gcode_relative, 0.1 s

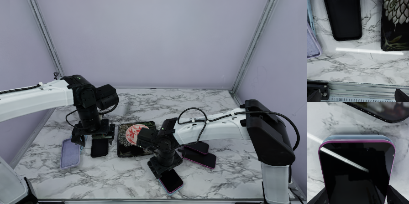R 147 -56 29, 6 -2 -100, 53 -85 5, 72. L 191 200 149, -1 1 -100, 10 -99 -1, 94. Camera -175 0 652, 77 -1 -64, 0 -100 2

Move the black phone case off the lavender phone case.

T1 G91 G1 X0.0 Y0.0 Z0.0 A0.0 B0.0 C0.0 S60.6
T2 G91 G1 X0.0 Y0.0 Z0.0 A0.0 B0.0 C0.0 S94.1
